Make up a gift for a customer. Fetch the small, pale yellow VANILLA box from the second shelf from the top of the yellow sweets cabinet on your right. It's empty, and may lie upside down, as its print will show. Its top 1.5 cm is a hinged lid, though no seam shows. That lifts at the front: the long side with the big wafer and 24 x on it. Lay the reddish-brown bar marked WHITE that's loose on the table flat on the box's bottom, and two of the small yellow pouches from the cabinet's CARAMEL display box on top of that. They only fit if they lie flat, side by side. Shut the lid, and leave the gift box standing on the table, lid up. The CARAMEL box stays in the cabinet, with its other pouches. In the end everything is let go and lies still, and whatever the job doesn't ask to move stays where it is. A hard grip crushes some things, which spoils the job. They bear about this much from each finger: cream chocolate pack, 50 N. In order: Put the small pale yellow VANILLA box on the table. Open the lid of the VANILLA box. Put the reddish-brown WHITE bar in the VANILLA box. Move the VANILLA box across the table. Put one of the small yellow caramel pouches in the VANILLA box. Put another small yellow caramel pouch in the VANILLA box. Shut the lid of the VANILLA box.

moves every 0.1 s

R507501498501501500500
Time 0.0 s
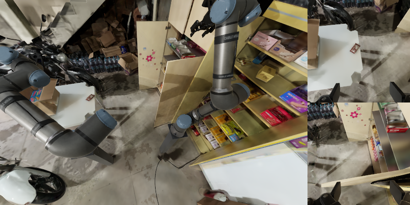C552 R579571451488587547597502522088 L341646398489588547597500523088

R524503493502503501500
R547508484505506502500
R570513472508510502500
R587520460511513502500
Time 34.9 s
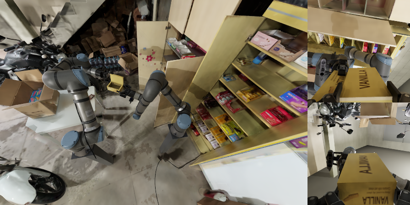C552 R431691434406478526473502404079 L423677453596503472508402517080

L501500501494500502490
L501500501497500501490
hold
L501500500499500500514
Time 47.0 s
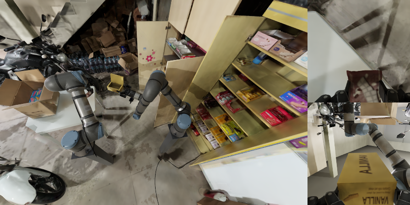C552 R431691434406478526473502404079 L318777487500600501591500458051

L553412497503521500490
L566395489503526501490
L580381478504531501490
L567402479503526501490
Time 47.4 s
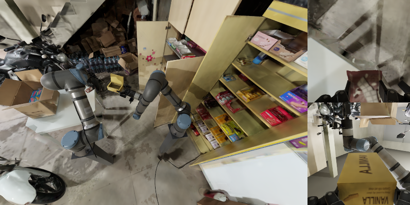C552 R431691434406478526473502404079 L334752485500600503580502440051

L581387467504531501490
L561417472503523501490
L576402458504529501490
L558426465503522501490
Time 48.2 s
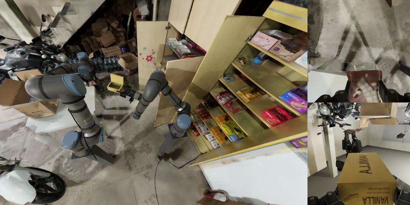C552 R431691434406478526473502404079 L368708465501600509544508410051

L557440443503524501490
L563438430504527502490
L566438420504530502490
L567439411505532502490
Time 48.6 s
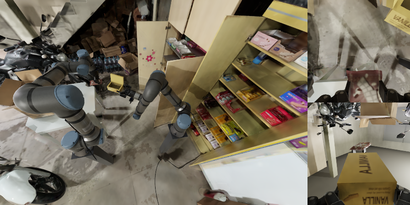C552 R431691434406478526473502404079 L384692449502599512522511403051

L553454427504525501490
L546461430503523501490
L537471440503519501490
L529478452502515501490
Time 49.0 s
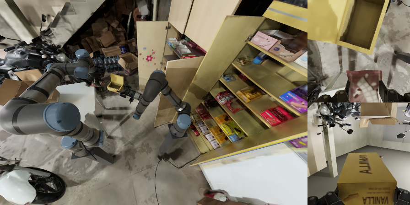C552 R431691434406478526473502404079 L396682432504599514502514401051

L520485466501511501490
L512491479501507501490
L507495488500504500490
L503498493
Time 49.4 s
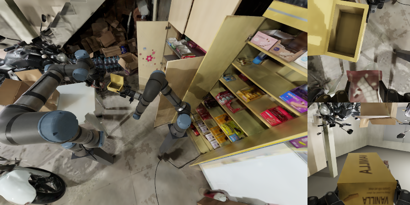C552 R431691434406478526473502404079 L399679425504599515495515401051

L502499496
L501500497
hold
hold
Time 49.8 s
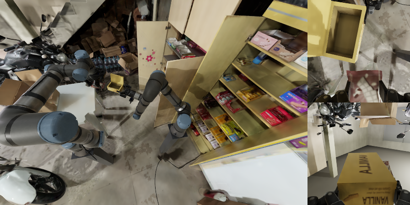C552 R431691434406478526473502404079 L400679424505599514494515401051

hold
L519497509501504499490
L563492524502512497490
L609488534503521494490
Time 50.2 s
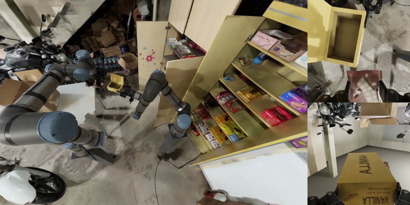C552 R431691434406478526473502404079 L405678426506599515491515402051

L601489531503519495490
L602491526503519495490
L571494516502513496490
L546497510501508497490
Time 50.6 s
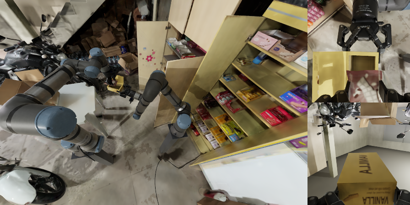C552 R431691434406478526473502404079 L428676432513598515476518405051

L526498506501504498490
L513499504
L506500503
L503500502
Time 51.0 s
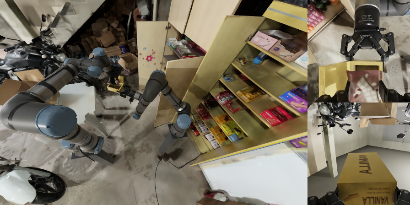C552 R431691434406478526473502404079 L433676433514598516474519405051

L501500502
hold
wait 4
L499511500499501499490
L498531500497501495490
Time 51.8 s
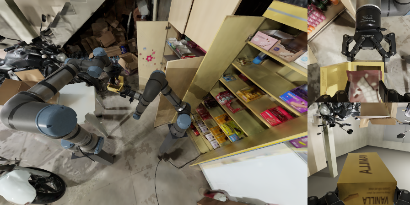C552 R431691434406478526473502404079 L433676434515598516474519405051

L497542500497501493490
L498538499497501494490
L498527499498501496490
L499516499
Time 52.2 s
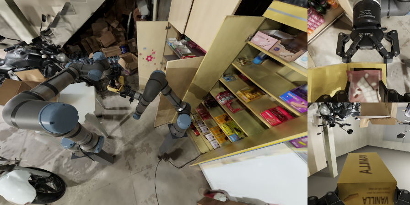C552 R431691434406478526473502404079 L432684434519597513474518405051

L500509499
L500505499
L500503500
hold
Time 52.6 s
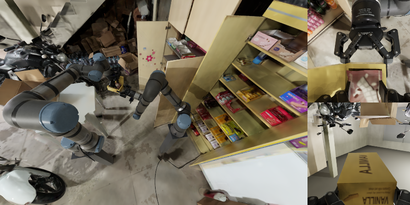C552 R431691434406478526473502404079 L432686434520597513474518405051

hold
hold
hold
hold
L500499500500500500514
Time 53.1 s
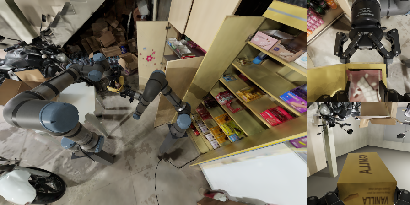C552 R431691434406478526473502404079 L432686434520597513474518405052

hold
hold
hold
L500499500500500500496
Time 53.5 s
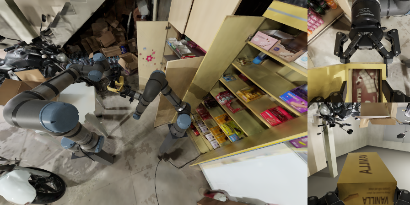C552 R431691434406479526473502404079 L432686434520597513474518405065

L500500500500500500490
L500500500500500500490
L500500500500500500490
L499491498
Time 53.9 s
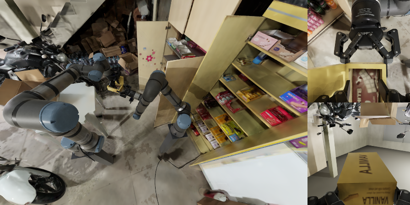C552 R431691434406479526473502404079 L432686434520597513474518405055

L497474495
L495465494
L496469494
L497477496
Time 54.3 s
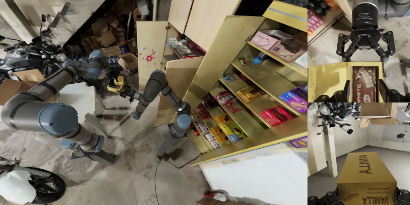C552 R431691434406479526473502404079 L431680433520597513474518405055

L498487497
L499493499
L500496499
L500498500
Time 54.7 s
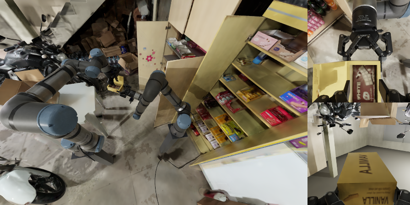C552 R431691434406478526473502404079 L431678432520597513474518405055

hold
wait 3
L496502499498500499500
L487506499494502495500
L473509497488503490500
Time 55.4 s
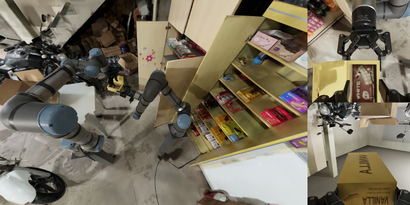C552 R431691434406478526473502404079 L430677432521597511474517405055

L459511496483504483500
L448508495480504475500
L440501496480503467500
L437491499483500462500
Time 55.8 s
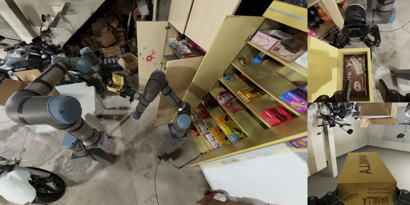C552 R431691434406478526473502404079 L419680431538592495472506404055

L438483503488496460500
L444478507493494463500
L456480508496493471500
L470485507498494481500
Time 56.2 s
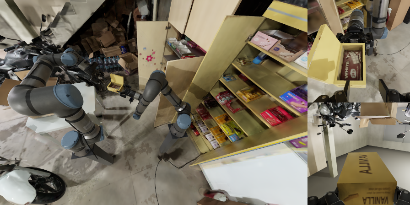C552 R431691434406478526473502404079 L405675432564576490477506403055

L482491505499496489500
L491496503500498494500
L495499501500499497500
L498500500
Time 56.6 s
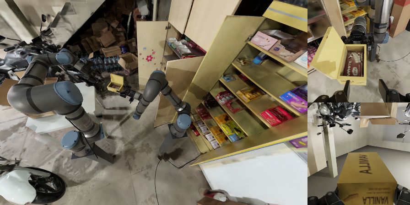C552 R431691434406478526473502404079 L402673433570571491480507402055

hold
hold
L501505501498501497500
L505516505495505489500
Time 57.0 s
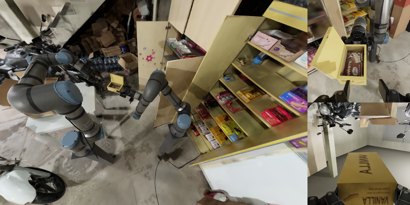C552 R431691434406478526473502404079 L402674433571570491480507402055

L508528510490508479500
L511539517487509468500
L511545523486508461500
L510545526486505460500
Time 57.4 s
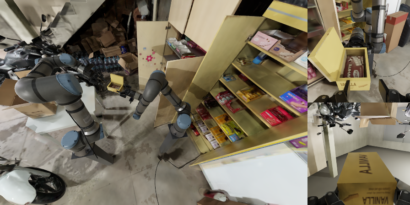C552 R431691434406478526473502404079 L404682436584551479474503403055

L507538523489502467500
L504526517492500477500
L502516511495500486500
L501509506498500493500
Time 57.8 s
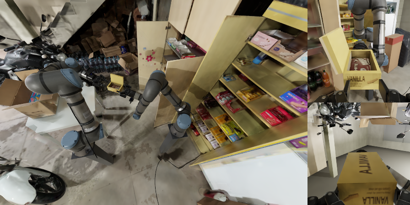C552 R431691434406478526473502404079 L405689441592529475474501403055

L501504503499500497500
L501502501
hold
L500500500500500500532
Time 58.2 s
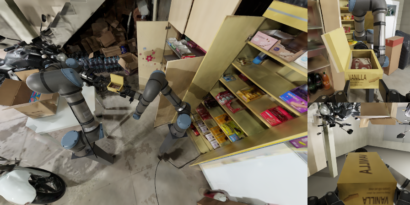C552 R431691434406478526473502404079 L405690441593527475474501403055

L500500500500500500532
L500500500500500500532
L500500500500500500532
L500500500500500500519
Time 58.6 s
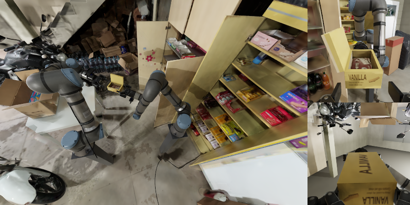C552 R431691434406478526473502404079 L405690441593527475474501403086

hold
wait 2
L516504497
L544511489500501500500
L559515484
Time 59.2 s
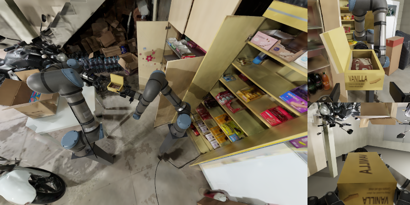C552 R431691434406478526473502404079 L409691440593527475474501403087

L552513485
L538509488
L522505493
L511502496
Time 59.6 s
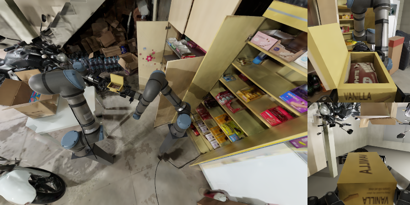C552 R431691434406478526473502404079 L419694438593527475473501404087

L505500498
L503500499
hold
hold
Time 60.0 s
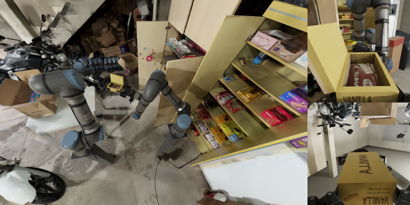C552 R431691434406478526473502404079 L420694437593527475473501404087

hold
L499500500501501500474
L499500500501501500474
L499500500501501500474
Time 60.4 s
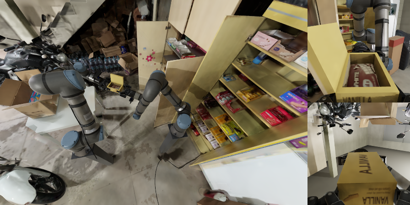C552 R431691434406478526473502404079 L421694437593527474473502404084

hold
L500500500500500499482
L500500500500500499482
R500500500500500500514 L500501500499500500482
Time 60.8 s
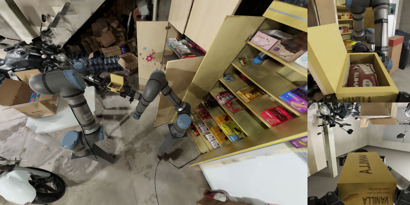C552 R431691434406478526473502404079 L420694437593527474472502404079

R501500500500500500508
R501500500500500500508
R501500500500500500508
R501500500500500500505
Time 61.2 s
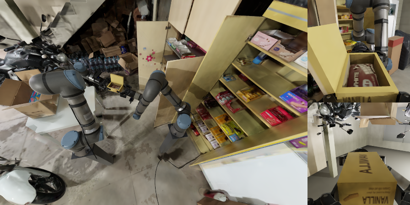C552 R431691434406479526473502404087 L420694437593527474472501404079

hold
hold
R512503497
R534508491
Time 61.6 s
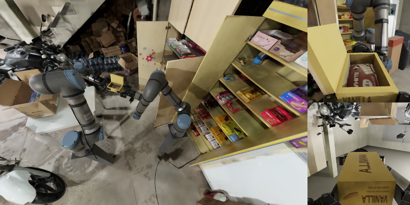C552 R432692434406479526473502404087 L420694437593527474473501404079

R546510487
R541508489
R529505492
R517503495
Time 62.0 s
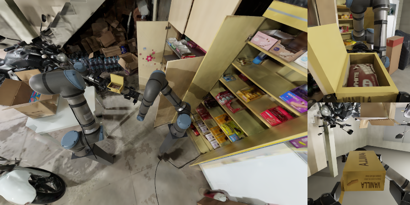C552 R441694431406479526473502404087 L420694437593527474472501404079

R508501498
R504500499
hold
hold
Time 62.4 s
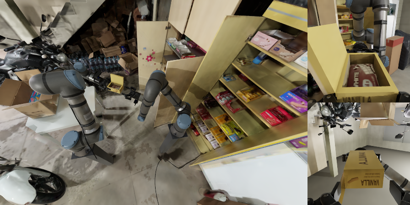C552 R443694431406479526473502404087 L420694437593527474472501404079

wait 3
R501497500
R506489500504499497500
R515478500509497493500
R528466498515495488500
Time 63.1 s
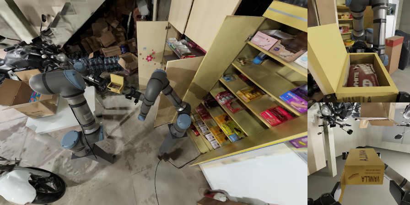C552 R445691431405480524474505404087 L420694437593527474472501404079

R544456494520493484500
R562450487524490481500
R580450477527487479500
R597454465528485479500
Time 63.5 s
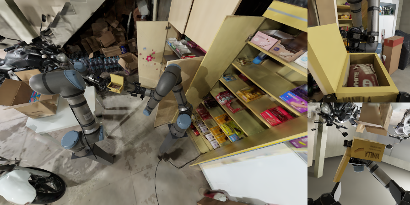C552 R458680428401491514484526405087 L420694437593527474472501404079

R610461452528483480500
R588474459521486485500
R592481450519485487500
R592488444517485489500
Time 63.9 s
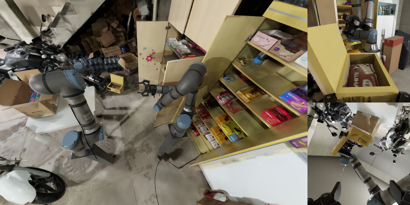C552 R481671418400503501501546411087 L420694437593527474472501404079

R594493436516484491500
R591497434515484492500
R578501439512486495500
R559503452509489496500
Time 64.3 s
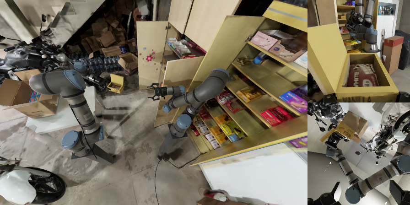C552 R502670403401511489515557419087 L420694437593527474472501404079

R538503467505493498500
R522503481503496499500
R511502490
R505501495
